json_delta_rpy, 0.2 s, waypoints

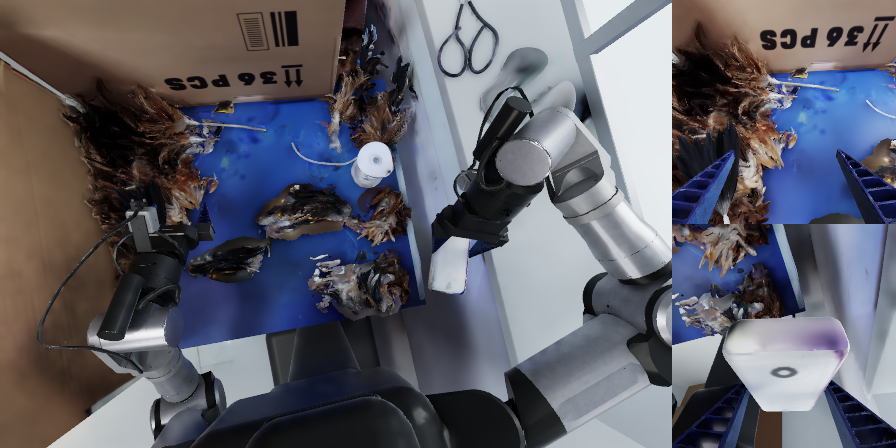R 229 -327 271, -42 16 -89, -34 -94 -1, 71. L 439 213 194, 81 -15 -56, -16 -99 2, 103. Camera 283 -43 919, 7 -10 -99, -20 -98 8

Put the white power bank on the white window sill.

{"right": {"position": {"x": -6.1, "y": -35.0, "z": 0.8}, "rotation": {"roll": -0.5, "pitch": 0.2, "yaw": 5.0}, "grip": 0.29}, "left": {"position": {"x": 0.0, "y": 0.2, "z": 0.1}, "rotation": {"roll": -0.1, "pitch": 0.0, "yaw": 0.1}}}
